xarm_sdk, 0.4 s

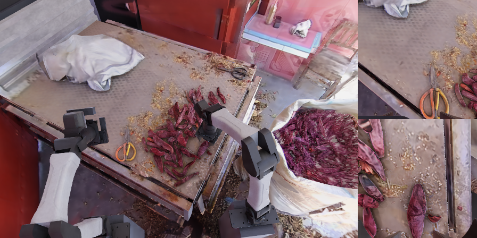R 338 -157 70, 18 -10 -98, -63 -77 -4, 50. L 337 306 215, 72 -1 -69, 0 -100 2, 73. Camera -127 -5 971, 57 -4 -82, -10 -99 -3
right.set_servo_cartesian([337.7, -156.9, 70.1, -177.9, -11.6, -39.6])
right.set_gripper_position(572)
left.set_servo_cartesian([337.1, 306.3, 214.8, 178.6, -46.0, 1.2])
left.set_gripper_position(836)

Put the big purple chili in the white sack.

right.set_servo_cartesian([333.4, -158.6, 63.9, -179.1, -11.2, -39.7])
right.set_gripper_position(574)
left.set_servo_cartesian([337.0, 306.3, 214.7, 178.6, -46.0, 1.2])
